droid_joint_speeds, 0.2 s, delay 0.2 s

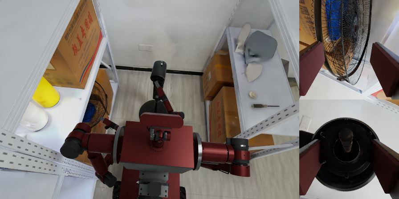R joints 104 -108 -104 -84 20 17 -142, 541 11 969, 91 42 -3, -12 31 94, 50. L joints -58 -105 126 -112 -80 -86 -9, 297 430 746, 48 82 -33, -2 38 92, 52. Camera -175 37 2082, 46 2 -89, 8 -100 2

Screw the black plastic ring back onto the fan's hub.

[0.02, 0.00, 0.01, 0.00, 0.00, 0.02, 0.00, 0.90, 0.00, 0.00, 0.00, 0.00, 0.00, 0.00, 0.00, 0.43]
